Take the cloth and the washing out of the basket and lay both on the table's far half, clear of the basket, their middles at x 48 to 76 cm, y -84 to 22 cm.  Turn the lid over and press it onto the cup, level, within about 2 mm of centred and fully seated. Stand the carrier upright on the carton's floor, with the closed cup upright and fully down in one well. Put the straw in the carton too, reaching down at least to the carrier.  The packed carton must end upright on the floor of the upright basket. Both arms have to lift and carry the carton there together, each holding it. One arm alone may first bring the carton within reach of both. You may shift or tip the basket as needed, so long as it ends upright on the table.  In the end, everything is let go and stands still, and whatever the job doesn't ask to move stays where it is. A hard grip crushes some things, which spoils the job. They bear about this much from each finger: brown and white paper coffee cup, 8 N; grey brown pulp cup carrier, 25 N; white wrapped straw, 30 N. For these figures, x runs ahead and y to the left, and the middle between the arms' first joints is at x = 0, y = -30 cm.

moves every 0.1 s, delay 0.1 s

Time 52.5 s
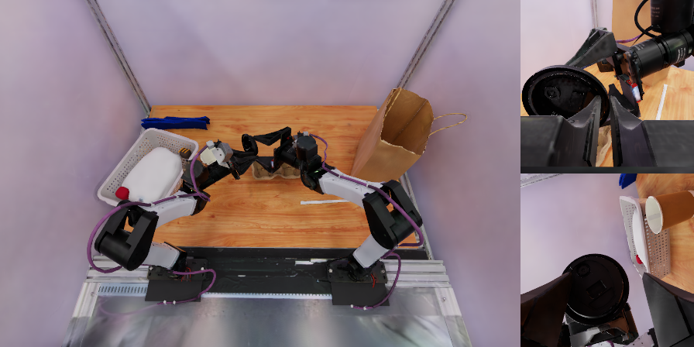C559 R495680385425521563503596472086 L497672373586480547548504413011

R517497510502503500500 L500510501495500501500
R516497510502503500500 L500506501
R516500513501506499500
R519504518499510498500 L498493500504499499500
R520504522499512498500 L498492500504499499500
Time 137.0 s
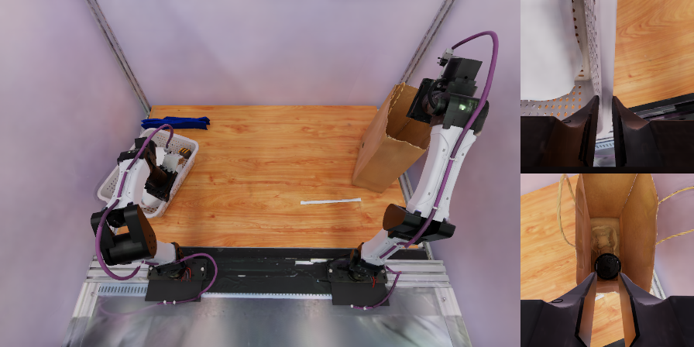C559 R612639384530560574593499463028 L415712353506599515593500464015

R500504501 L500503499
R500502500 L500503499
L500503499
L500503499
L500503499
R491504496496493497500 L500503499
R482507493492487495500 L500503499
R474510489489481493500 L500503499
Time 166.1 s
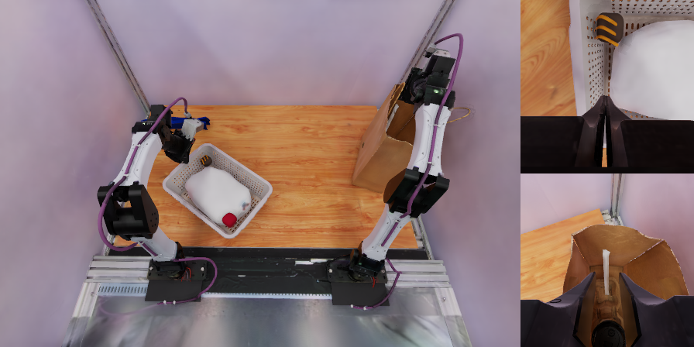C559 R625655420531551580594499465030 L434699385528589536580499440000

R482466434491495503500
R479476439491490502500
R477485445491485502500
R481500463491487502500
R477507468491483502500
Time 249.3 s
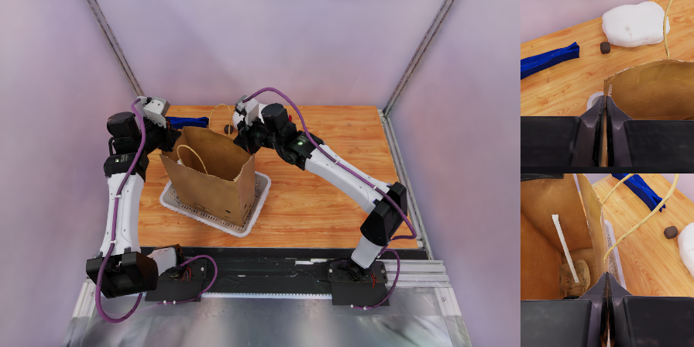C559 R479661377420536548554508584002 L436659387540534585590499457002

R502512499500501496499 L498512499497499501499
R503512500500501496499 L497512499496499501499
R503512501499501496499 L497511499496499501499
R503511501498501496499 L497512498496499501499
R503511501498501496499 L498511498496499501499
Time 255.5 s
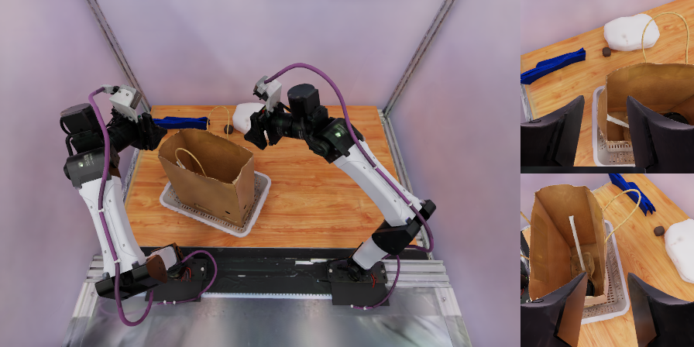C559 R492638368420536549554507584050 L429636373540532586590501457049

done
